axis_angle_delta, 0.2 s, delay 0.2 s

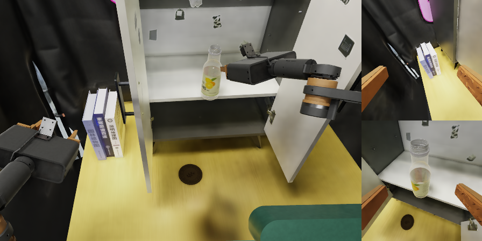R 547 -16 519, 79 39 -48, 44 -90 -1, 72. L 353 438 472, 93 0 -37, -12 -94 -32, 72. Camera -65 163 927, 70 -3 -72, -3 -100 1

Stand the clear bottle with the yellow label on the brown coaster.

right position: 1.1 0.5 0.0; rotation: -0.66 -0.59 0.46 0.2; gripper: 7.1
left position: 0.0 0.0 0.0
